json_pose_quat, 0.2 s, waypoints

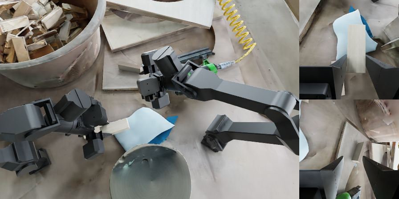R 224 -82 116, 48 54 -69, 76 14 64, 38. L 65 56 97, 2 -58 -81, -98 -19 11, 30. Camera -105 -52 715, 38 -6 -92, -12 -99 2
{"right": {"position": [0.224, -0.082, 0.116], "rotation": [0.046, 0.528, 0.752, 0.392], "gripper": 0.038}, "left": {"position": [0.065, 0.056, 0.097], "rotation": [0.233, 0.745, -0.592, 0.201], "gripper": 0.030}}

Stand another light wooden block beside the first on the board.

{"right": {"position": [0.214, -0.081, 0.122], "rotation": [0.064, 0.489, 0.766, 0.413], "gripper": 0.039}, "left": {"position": [0.074, 0.048, 0.104], "rotation": [0.242, 0.754, -0.575, 0.208], "gripper": 0.020}}
